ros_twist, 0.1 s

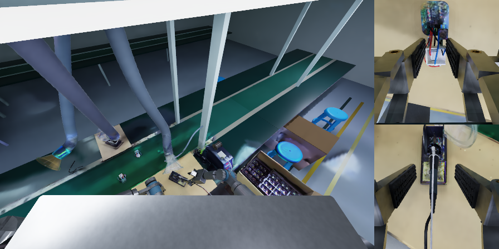R 386 -6 137, 24 50 -83, 91 -42 1, 55. L 272 186 67, 1 -1 -100, 81 -59 1, 29. Base. Camera 52 0 1129, 66 0 -75, 0 -100 0

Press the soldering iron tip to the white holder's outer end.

right_twist: {linear: {x: -0.004, y: -0.002, z: -0.002}, angular: {x: 0.00, y: 0.00, z: 0.00}}
right_gripper: {position: 0.056}
left_twist: {linear: {x: -0.013, y: 0.005, z: -0.004}, angular: {x: 0.01, y: 0.02, z: 0.02}}
left_gripper: {position: 0.024}
cmd_vel: {linear: {x: 0.000, y: 0.000}, angular: {z: 0.00}}
